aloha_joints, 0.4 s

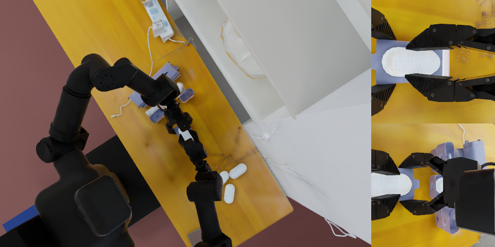R joints -54 -44 65 -121 -41 55 33, 390 33 69, 3 63 -78, 100 -3 1, 37. L joints 58 153 24 -108 78 5 -19, 391 74 19, 0 -43 -91, -100 2 -1, 76. Camera 382 42 1287, 3 3 -100, 85 -53 1
[1.006, 2.668, 0.415, -1.890, 1.355, 0.095, -0.336, 0.70, -0.942, -0.760, 1.128, -2.105, -0.707, 0.967, 0.584, 0.34]

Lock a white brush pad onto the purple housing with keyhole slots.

[1.004, 2.665, 0.413, -1.892, 1.350, 0.096, -0.341, 0.87, -0.940, -0.765, 1.126, -2.111, -0.704, 0.968, 0.589, 0.52]
